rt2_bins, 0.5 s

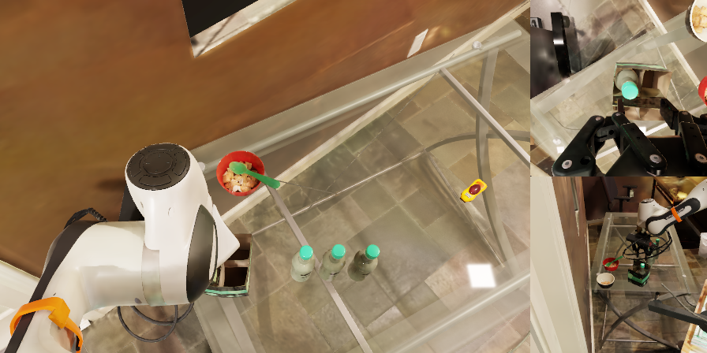R 484 20 216, 0 2 -100, 100 -1 0, 52. Camera 266 -104 958, 45 1 -89, 2 -100 -1

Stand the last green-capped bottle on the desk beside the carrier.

0 128 129 128 128 128 128 105
